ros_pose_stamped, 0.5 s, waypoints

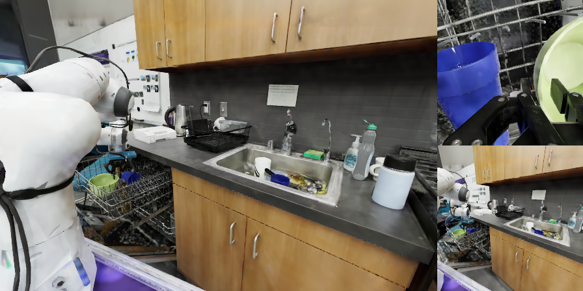R 550 476 -168, -10 5 -99, -87 47 11, 30. Camera -153 -410 319, 91 32 -28, 34 -94 2
pose: {position: {x: 0.5496, y: 0.4759, z: -0.1677}, orientation: {x: 0.512, y: -0.857, z: -0.048, w: 0.030}}
gripper: {position: 0.0302}

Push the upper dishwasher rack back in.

pose: {position: {x: 0.5472, y: 0.4764, z: -0.1112}, orientation: {x: 0.515, y: -0.856, z: -0.033, w: 0.017}}
gripper: {position: 0.0303}
